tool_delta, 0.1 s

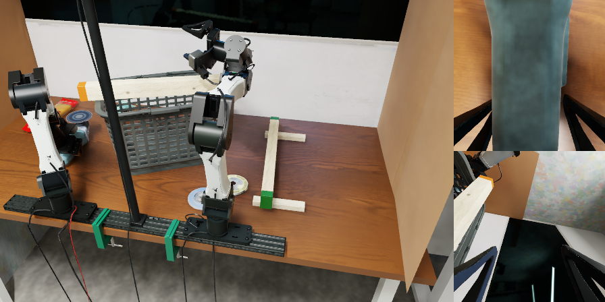R -114 357 1095, -92 -14 36, 4 -95 -30, 94. L -608 834 1207, 4 91 42, 100 0 -10, 85. Camera 853, 0 56 83, 100 -1 0

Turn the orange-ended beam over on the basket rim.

R494469497502500506501 L515500490499506498501
